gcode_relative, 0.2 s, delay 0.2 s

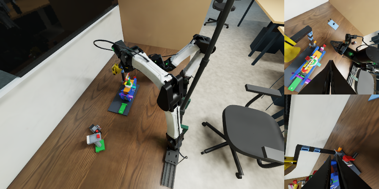R 372 -197 150, 93 -5 -36, -34 -49 -81, 14. L 358 -66 288, 11 -71 -70, -78 -50 38, 0. Camera 117 508 782, 19 -59 -79, -95 -31 0

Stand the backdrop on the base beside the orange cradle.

T1 G91 G1 X2.3 Y-27.8 Z-4.2 A-4.7 B0.9 C1.5 S23.3
